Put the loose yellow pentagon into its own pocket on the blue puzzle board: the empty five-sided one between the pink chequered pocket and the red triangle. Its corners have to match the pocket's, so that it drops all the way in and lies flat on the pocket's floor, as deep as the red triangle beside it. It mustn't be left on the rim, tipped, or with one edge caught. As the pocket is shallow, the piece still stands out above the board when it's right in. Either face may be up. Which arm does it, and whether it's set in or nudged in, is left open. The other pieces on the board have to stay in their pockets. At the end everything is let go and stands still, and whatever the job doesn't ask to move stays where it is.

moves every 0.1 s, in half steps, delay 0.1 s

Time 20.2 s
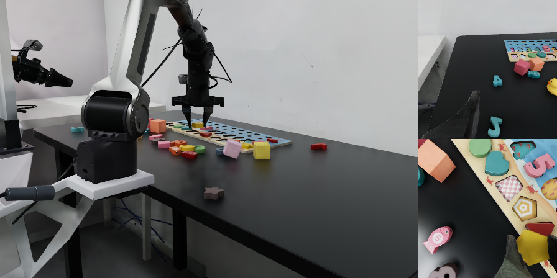C513 R494561533496590543600503502033 L397529551579537549553501415101

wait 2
R501504517508500500500
R502506534517500499500
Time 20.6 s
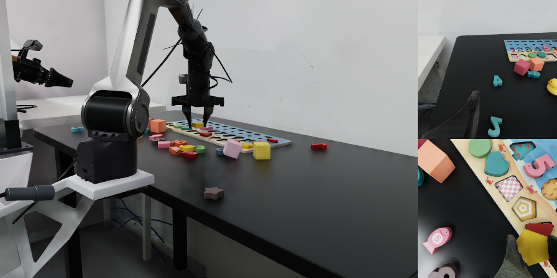C513 R494561534496590543600503502033 L397529551579537549553501415101

R502508528514498499500
R501512525513498501500
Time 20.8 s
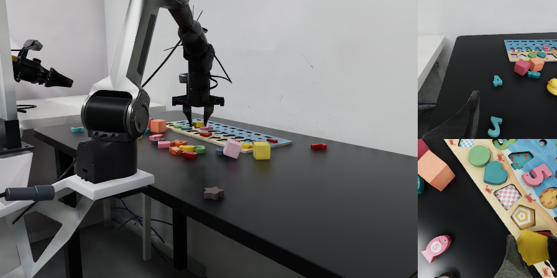C513 R494561537497588548600503502033 L397529551579537549553501415101

R501516525513498501500
R501516525514500502500
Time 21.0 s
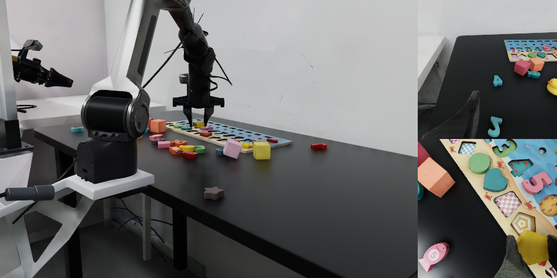C513 R495561539496586551600503503033 L397529551579537549553501415101

R501514517510500501500
R499514510506500500500
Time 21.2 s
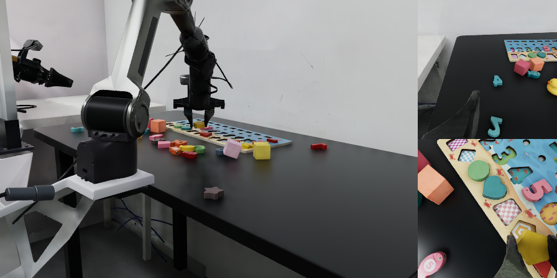C513 R495562542496583555600503503033 L397529551579537549553501415101

R499520507503500500500
R497524506501500501500
